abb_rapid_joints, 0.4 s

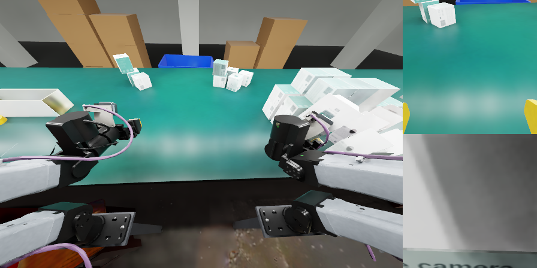R joints 21 64 13 31 78 28, 251 -388 172, 53 -85 -7, -85 -52 -13, 82. L joints -6 64 14 34 -6 -2, 336 291 143, 96 0 -28, 0 -100 0, 92. Camera -12 -5 466, 64 -4 -76, -4 -100 2
T_ROB_R: MoveAbsJ [20.7,63.9,13.0,30.5,77.9,27.7], vmax, fine, tool0;
T_ROB_R: g_MoveTo 81.7;
T_ROB_L: MoveAbsJ [-6.3,64.5,13.7,34.3,-5.9,-1.7], vmax, fine, tool0;
T_ROB_L: g_MoveTo 92.0;

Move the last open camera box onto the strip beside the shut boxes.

T_ROB_R: MoveAbsJ [1.9,85.6,13.5,55.0,68.8,15.3], vmax, fine, tool0;
T_ROB_R: g_MoveTo 76.0;
T_ROB_L: g_MoveTo 93.0;
